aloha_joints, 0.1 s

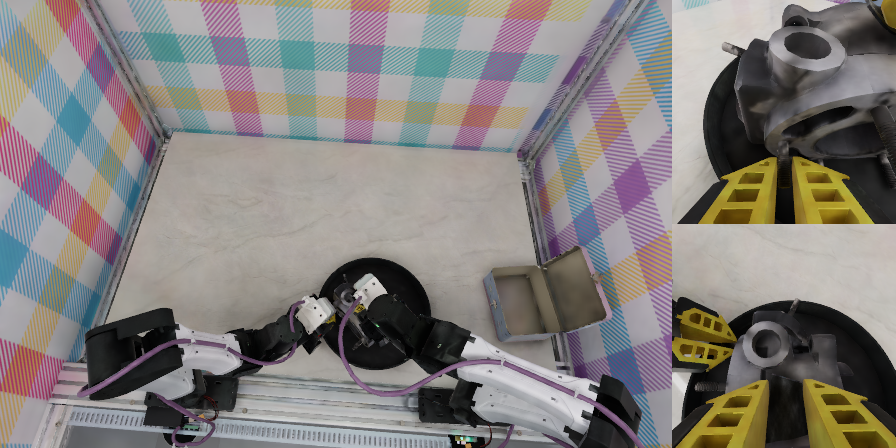R joints 62 57 36 -26 18 9, 183 -74 144, 58 43 -70, 68 -73 11, 21. L joints -66 84 15 41 -16 -8, 180 8 68, 59 -67 -46, -75 -66 0, 8. Camera -90 -10 1000, 48 1 -88, 5 -100 1
[-1.157, 1.467, 0.258, 0.721, -0.276, -0.141, 0.08, 1.082, 0.995, 0.631, -0.450, 0.312, 0.159, 0.23]

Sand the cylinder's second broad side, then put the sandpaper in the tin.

[-1.157, 1.467, 0.258, 0.721, -0.276, -0.141, 0.03, 1.069, 0.991, 0.625, -0.484, 0.283, 0.130, 0.17]
